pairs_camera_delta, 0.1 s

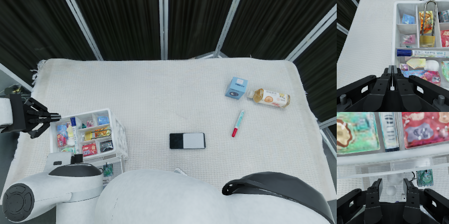R -307 228 671, -7 17 98, 100 -5 8, 38. L -383 18 621, 41 0 91, 23 97 -11, 1. Camera 851, 1 -36 -93

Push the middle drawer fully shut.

R: position x=+14 y=-18 z=-28 rotation rx=+3.3 ry=-0.2 rz=-6.0 grip=-14 | L: position x=+1 y=+5 z=+2 rotation rx=-0.7 ry=+0.4 rz=+0.0 grip=-1
